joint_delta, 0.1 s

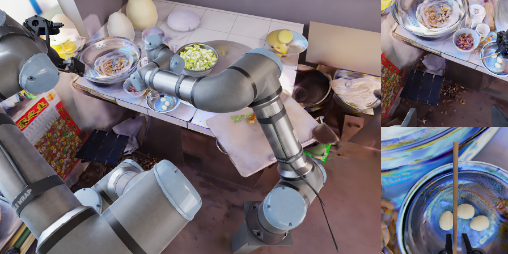R joints -44 -133 -70 -66 91 120, 621 133 74, 0 1 -100, -97 -26 0, 16. L joints -44 -53 -110 -86 70 42, 372 376 435, 47 0 -88, 1 -100 0, 88. Camera -193 -28 940, 57 1 -82, 0 -100 -1

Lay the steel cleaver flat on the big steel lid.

R500511515474500500524
